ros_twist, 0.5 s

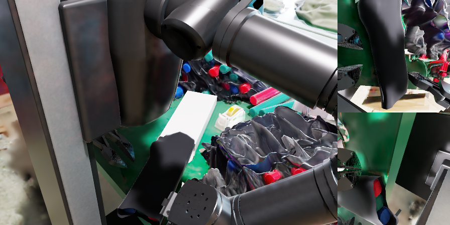R -11 -175 27, 35 53 -77, -41 83 39, 0. L 16 46 35, 14 -83 -54, -98 -18 2, 30. Camera -402 -561 716, 57 59 -57, 72 -70 0

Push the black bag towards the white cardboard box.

right_twist: {linear: {x: 0.001, y: 0.000, z: 0.000}, angular: {x: 0.00, y: 0.00, z: 0.00}}
right_gripper: {position: 0.000}
left_twist: {linear: {x: 0.175, y: 0.067, z: -0.018}, angular: {x: 0.05, y: 0.00, z: 0.71}}
left_gripper: {position: 0.030}
